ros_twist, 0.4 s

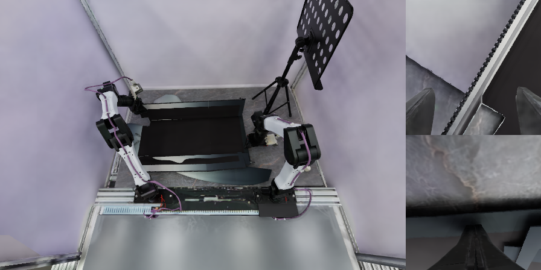R 269 -199 21, -7 7 -100, -100 -4 7, 0. L 478 396 144, 44 -69 -58, -84 -55 2, 54. Camera -174 23 944, 50 3 -87, 1 -100 -3

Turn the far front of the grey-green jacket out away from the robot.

right_twist: {linear: {x: -0.001, y: 0.001, z: 0.000}, angular: {x: 0.00, y: 0.00, z: 0.00}}
right_gripper: {position: 0.000}
left_twist: {linear: {x: 0.028, y: 0.009, z: -0.009}, angular: {x: -0.18, y: 0.15, z: 0.17}}
left_gripper: {position: 0.058}
